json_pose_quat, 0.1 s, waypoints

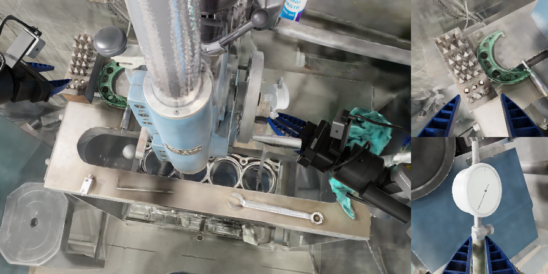R 460 -116 157, 42 91 2, 86 -39 -34, 16. L 494 391 146, 55 -30 -78, -47 -88 0, 50. Camera 164 -10 878, 31 5 -95, 16 -99 0
{"right": {"position": [0.460, -0.116, 0.157], "rotation": [0.483, -0.647, -0.269, -0.525], "gripper": 0.016}, "left": {"position": [0.494, 0.391, 0.146], "rotation": [0.083, 0.914, -0.230, 0.324], "gripper": 0.050}}

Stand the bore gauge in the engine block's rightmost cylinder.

{"right": {"position": [0.462, -0.115, 0.151], "rotation": [0.483, -0.649, -0.273, -0.520], "gripper": 0.000}, "left": {"rotation": [0.083, 0.913, -0.231, 0.325], "gripper": 0.051}}
